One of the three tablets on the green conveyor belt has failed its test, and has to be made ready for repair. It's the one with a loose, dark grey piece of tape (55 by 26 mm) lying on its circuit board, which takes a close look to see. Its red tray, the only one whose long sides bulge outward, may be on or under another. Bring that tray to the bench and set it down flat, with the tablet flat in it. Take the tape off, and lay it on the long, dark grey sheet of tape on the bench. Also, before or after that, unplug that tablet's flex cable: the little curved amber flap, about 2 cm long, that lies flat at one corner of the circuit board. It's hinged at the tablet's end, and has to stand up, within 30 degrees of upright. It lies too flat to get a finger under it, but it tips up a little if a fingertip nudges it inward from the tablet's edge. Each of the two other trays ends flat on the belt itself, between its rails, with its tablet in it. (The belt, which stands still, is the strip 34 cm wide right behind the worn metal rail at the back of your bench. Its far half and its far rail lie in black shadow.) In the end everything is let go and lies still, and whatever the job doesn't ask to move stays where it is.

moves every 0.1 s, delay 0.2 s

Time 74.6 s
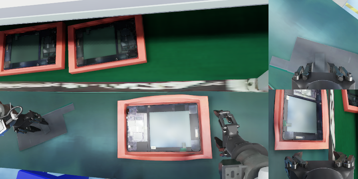C573 R525687261476588542497456590089e566532221 L360710255509599485420498440048e319585202

L502462501500500500517
L502462503501500499507
L502467503
L501477501
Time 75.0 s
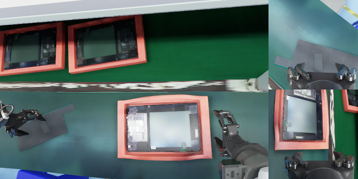C573 R525687261476588542497456590089e566532221 L360701255508598484420497439088e318583198

L502485502
L501493500
L501496501
hold
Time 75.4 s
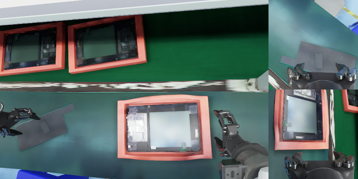C573 R525687261476588542497456590089e566532221 L360691255509598485420498440089e316580195

hold
hold
hold
hold
